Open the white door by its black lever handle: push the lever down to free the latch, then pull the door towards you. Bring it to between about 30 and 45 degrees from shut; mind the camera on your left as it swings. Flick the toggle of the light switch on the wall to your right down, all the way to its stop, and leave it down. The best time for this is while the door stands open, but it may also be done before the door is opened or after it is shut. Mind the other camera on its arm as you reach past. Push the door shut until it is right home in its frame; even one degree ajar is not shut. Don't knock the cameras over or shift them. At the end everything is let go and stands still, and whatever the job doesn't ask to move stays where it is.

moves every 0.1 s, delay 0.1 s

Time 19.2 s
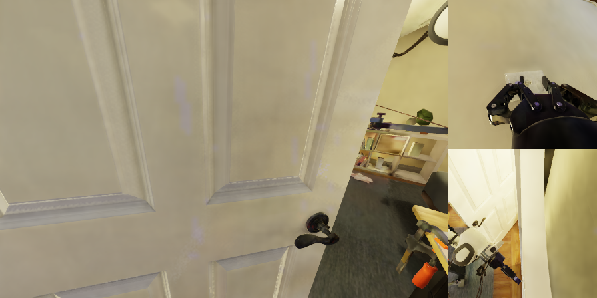C519 R583472498491528596502596472052e636455336

R498501503
hold
hold
R501499499
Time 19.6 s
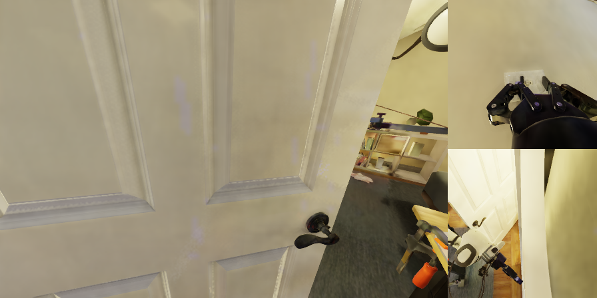C519 R582473499491527596502596473052e636456338

R501499499
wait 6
R501504498
R501508498
R501511498
R501515498
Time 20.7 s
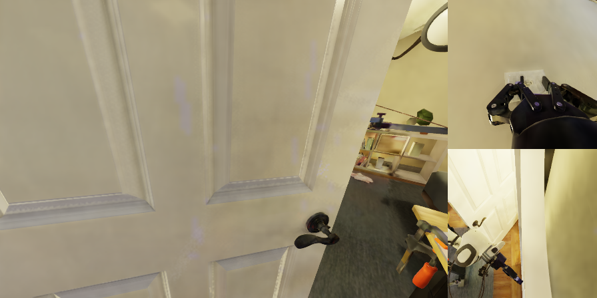C519 R582473499491527596502596473052e636457338

R500516498
R499516498
R499513498
R499513497
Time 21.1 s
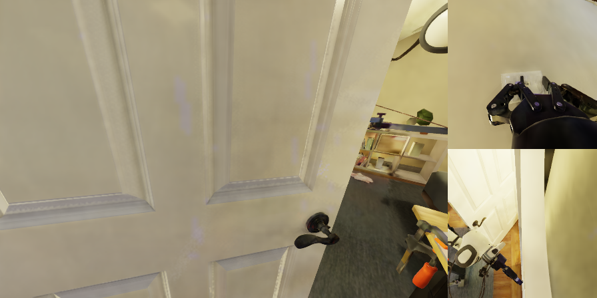C519 R583475500491528596502596472052e635457338

R499512497
R499512497
R499512497
R499512497
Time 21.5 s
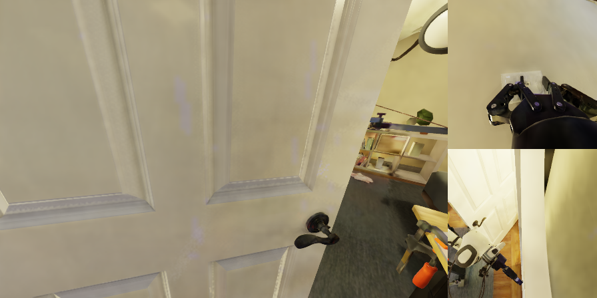C519 R583475500491527596502596473052e635457338

R498512497
R498509498
R497507498
R497502498
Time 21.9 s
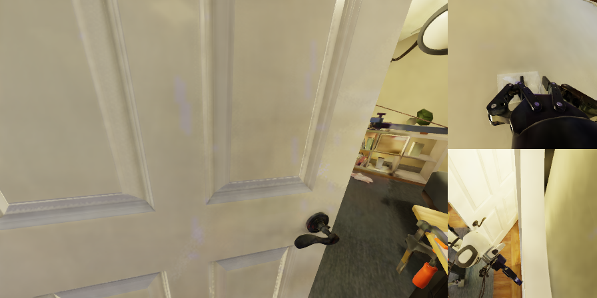C519 R583478499492527596502596473052e634457337

R497502499
R497502499
R497502499
R497502499
R497502499
R497502499
R497502499
R497501499
R497502499
R498495494
R499489490499499500500
R501484479497499500500
R504479469496499500500
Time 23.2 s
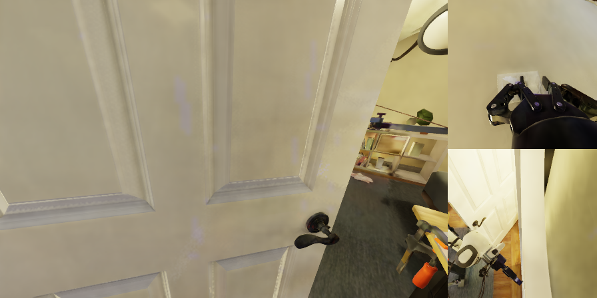C519 R583478499491527596502596473052e634456336

R508476454494500499500
R515474443493500499500
R521475429491501498500
R526478419490502498500
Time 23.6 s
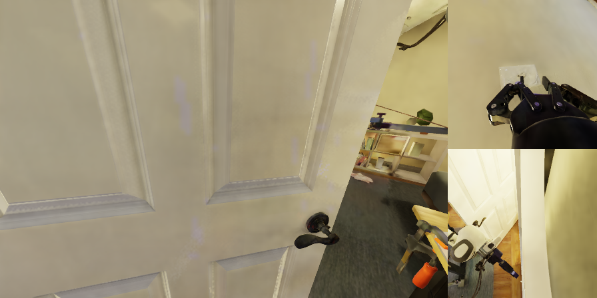C519 R581475489489532594502595468052e636448329

R530482408490503498495
R532486401490503498495
R536489396490503499492
R539490394491504500500
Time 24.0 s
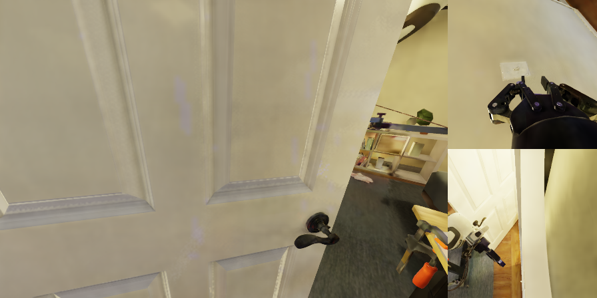C519 R584472466490539591504592461047e647434312

R541491392491504500490
R541491391492503500495
R541492390493503500490
R541493391494502500495
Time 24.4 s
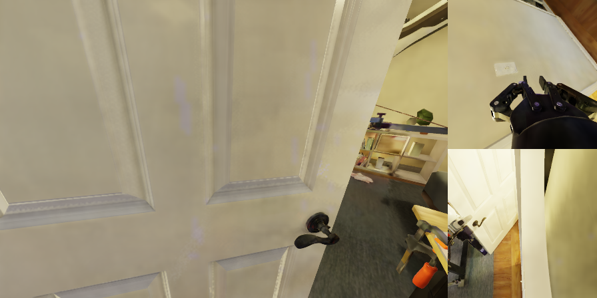C519 R591473438492548588504588452037e667426293

R540495392494502500489
R540497393494502499493
R537501394494502499489
R535505395493502499495
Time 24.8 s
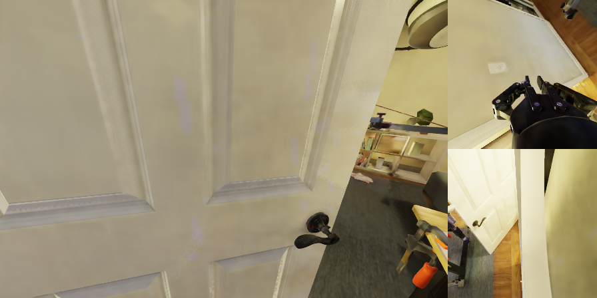C519 R598475408493553585503585447025e689428277

R531511396493501499491
R528515398493500499495
R524521401493499499490
R520525403493498499495
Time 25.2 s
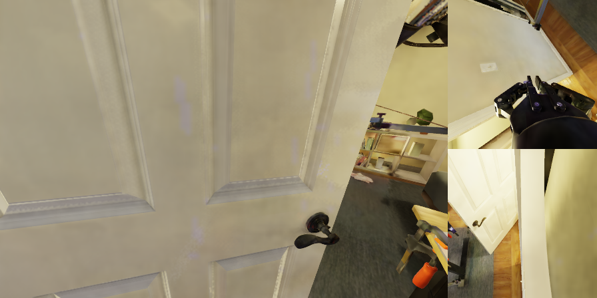C519 R603481379494558581504581442016e708437264

R514529406493498499492
R509532408494498500500
R501535412495497500494
R494537415495497501500
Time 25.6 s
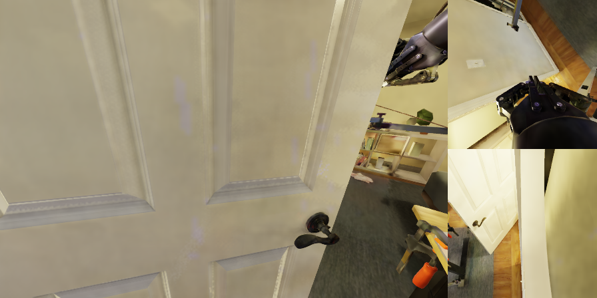C519 R604493350492563577507577437007e721448260

R485540420496497501495
R477541424497497501500
R466542431499496501500
R456544436500496500500
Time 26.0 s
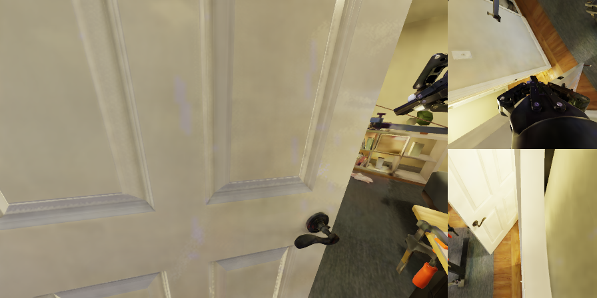C519 R599507326486565575511576436002e725451263

R441546450501495500500
R430548463502494499500
R430540487504495499498
R431531508505496499498
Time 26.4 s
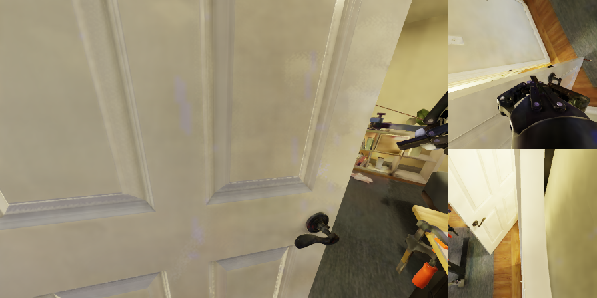C519 R585521311477561576514579441002e712440263

R444518522504499499498
R456508527
R468499525
R475492523
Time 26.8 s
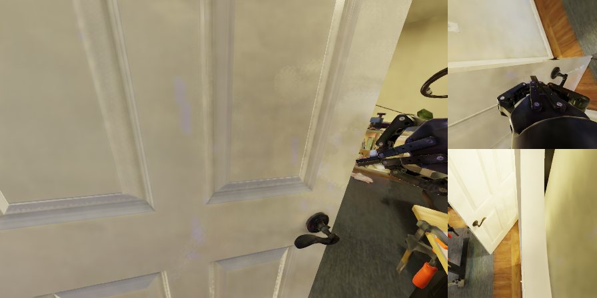C519 R573530315476558578518581444002e690430261

R480489521501501502498
R483487522
R485487523
R486487525
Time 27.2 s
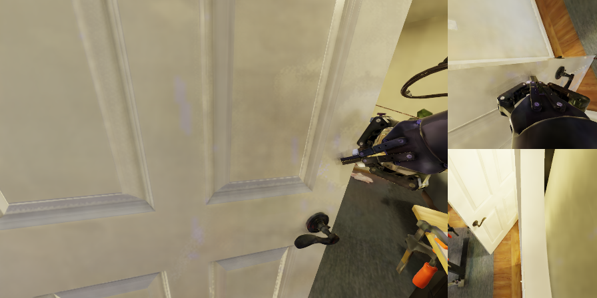C519 R570531320476558578518581445002e684428262

R485487527501500501498
R484487531
R482487539
R480487545
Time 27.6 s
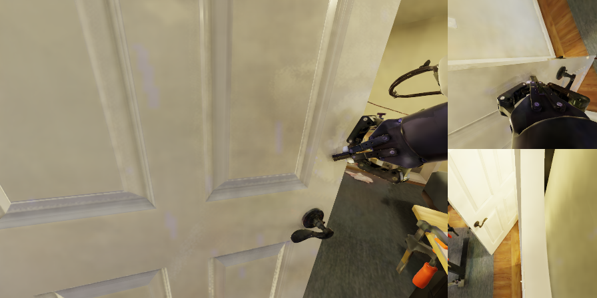C519 R568531325475558577519581445001e682428263

R475487557500501502498
R472487566500500502498
R466487577
R462488586501500501498
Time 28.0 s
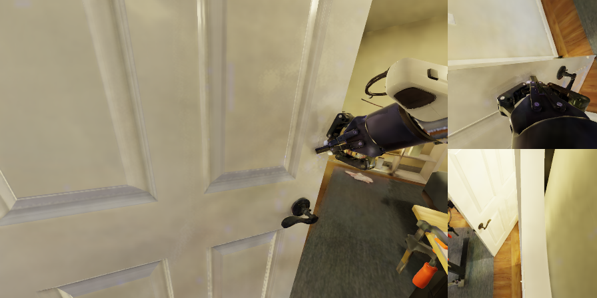C519 R565531337473558577519581445001e675426267

R457488591
R453490594501500501498
R448490594500499502498
R445491594
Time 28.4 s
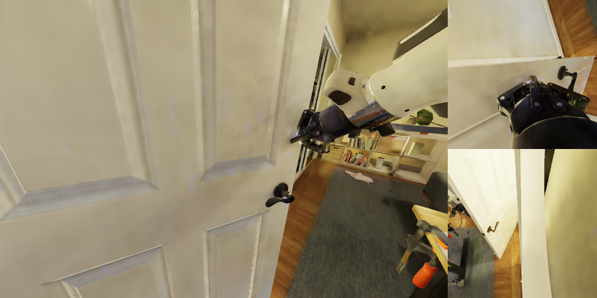C519 R556530359472558576521581446001e662425278

R443491591501499501498
R442491589501498501498
R443491585502497500498
R444490582502497500498
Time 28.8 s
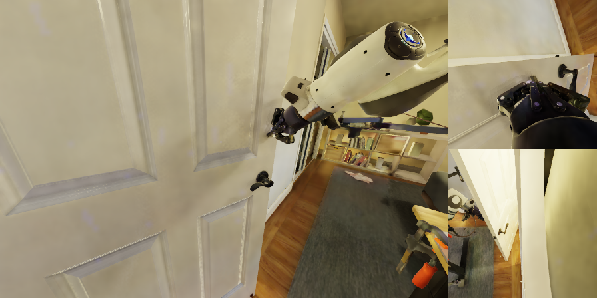C519 R543530379470559575520581445001e649428294

R447489577502497500498
R449488573502497500498
R452488567
R455487563
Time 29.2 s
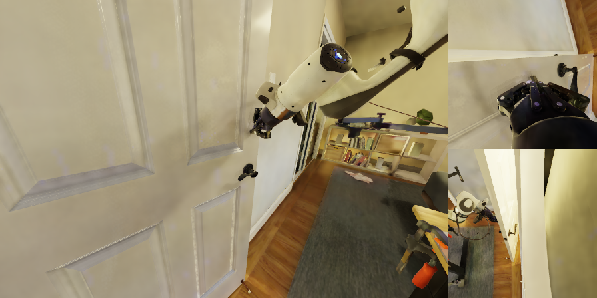C519 R530531396468558575522581446001e639434307

R458487558
R461487555501499501498
R466486551
R469486547
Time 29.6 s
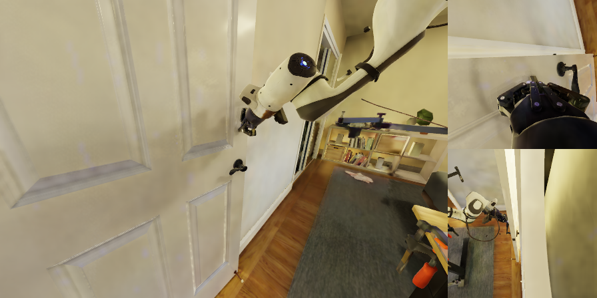C519 R519531407467558574523581447001e631442315

R474486543
R477485539
R481485535
R484484531
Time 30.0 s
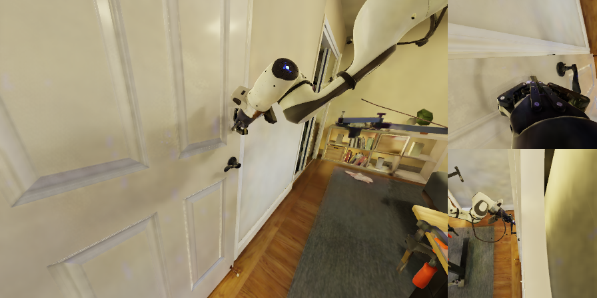C519 R512532413466558574524581447001e627447320

R488484527
R490484523
R493484521
R494484520
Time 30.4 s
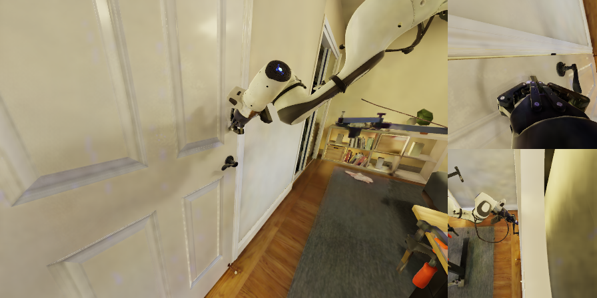C519 R509532416466558574524581447001e625450323

R495483520
R495483520501501500498
R496483520
R497483519
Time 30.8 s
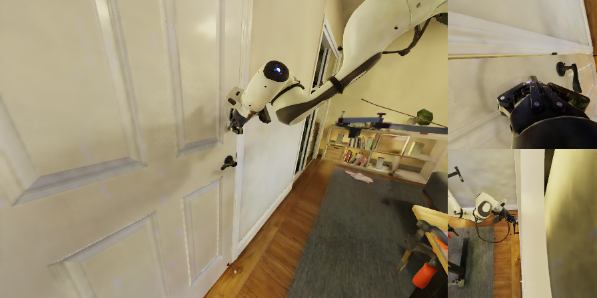C519 R508532417466558574524581447001e624451323

R497483518
R498483518
R498483518
R498484517
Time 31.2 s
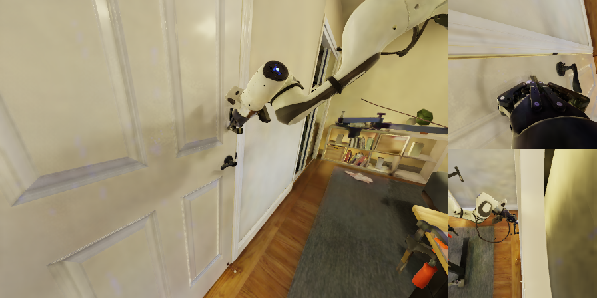C519 R507532418466558574524581447001e624452323

R500487516
R501490513
R501495508
R500500500500500500498
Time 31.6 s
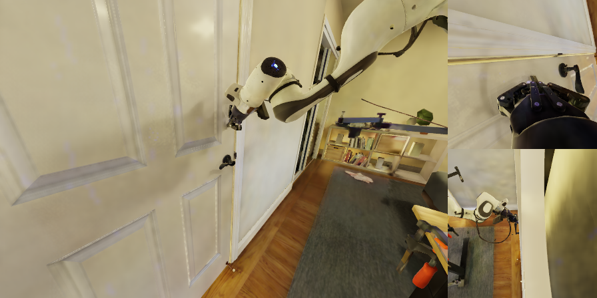C519 R507529421466557574523582447001e624452324

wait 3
R504497494
R507494488
R515488477
R522482465
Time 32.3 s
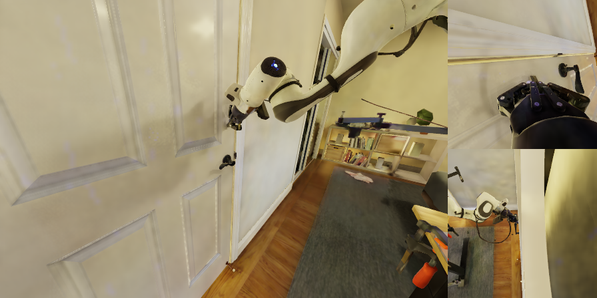C519 R507528420466558574523582447001e625451324

R532475451
R541471443
R545471441500501500540
R546474444500502500540
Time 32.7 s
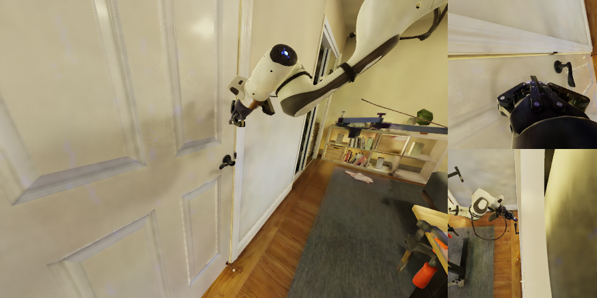C519 R510522411464558574524582448003e629445318

R542481453500502500540
R538487461500502500540
R531494472500503500540
R524499480499503500540
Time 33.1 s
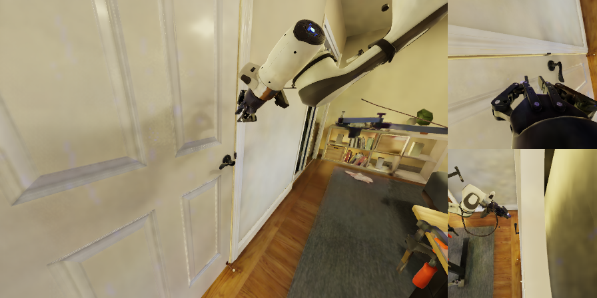C519 R517516401464557574525582448035e636437310

R519501486499503500540
R515501489499502501539
R514501490500502501530
R514500491500502501521
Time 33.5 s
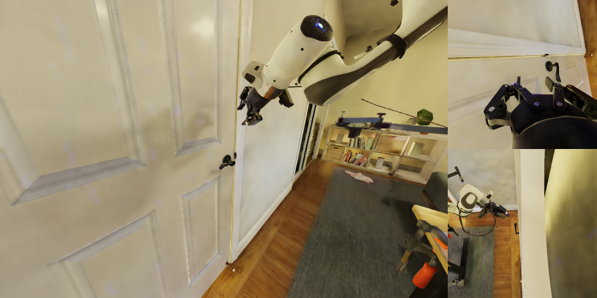C519 R519516399465558574525582448071e638435307

R512499492500502501512
R509498494
R506499497
R502500499
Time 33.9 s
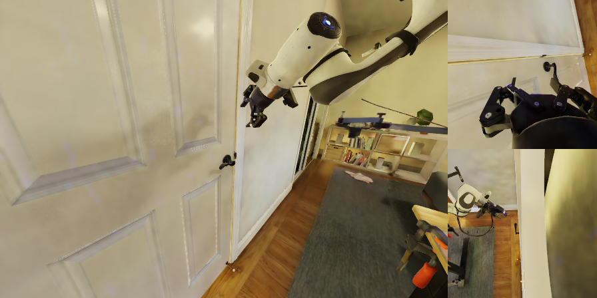C519 R522516397465558574523582447088e640433305

hold
R498501502
R497500503
R497500503
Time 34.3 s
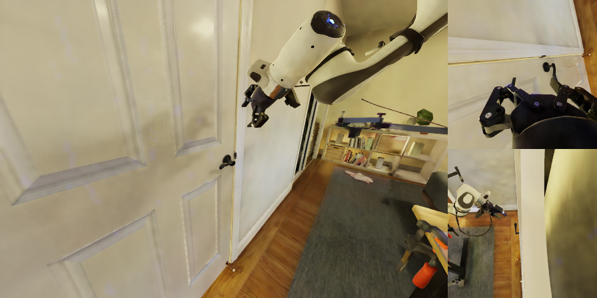C519 R523516396466558574523582447088e640433305

R497500502
R497500502
R497501502
R497501502
R497501502
R497501502
R497501502
R497501501
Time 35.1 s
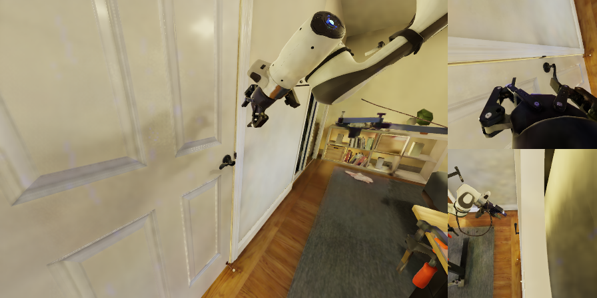C519 R523516396466557574523582447088e640433305

R498500501
hold
hold
hold
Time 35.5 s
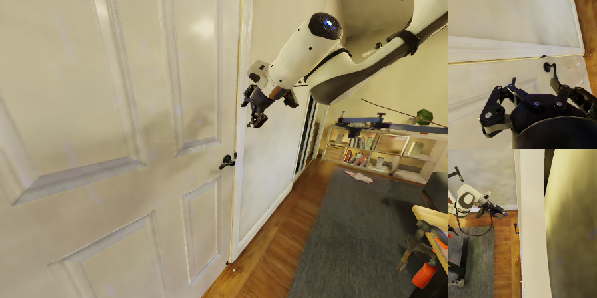C519 R522516397465557574523582447088e640433305

hold
hold
hold
hold
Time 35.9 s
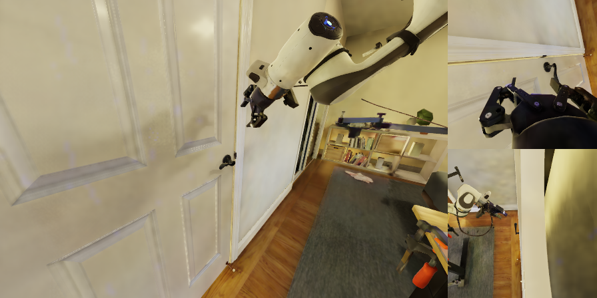C519 R522516397465557574523582447088e640433305

done
